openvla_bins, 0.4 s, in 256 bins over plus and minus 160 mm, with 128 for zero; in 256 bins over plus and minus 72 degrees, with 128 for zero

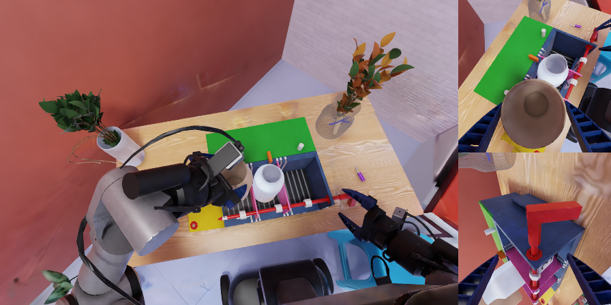R 367 167 702, -41 -42 81, 14 85 51, 101. L 4 54 555, 51 -9 85, 63 71 -31, 89. Camera 895, -5 -37 -93

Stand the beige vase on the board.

128 128 128 128 128 128 254 129 134 144 128 127 129 120
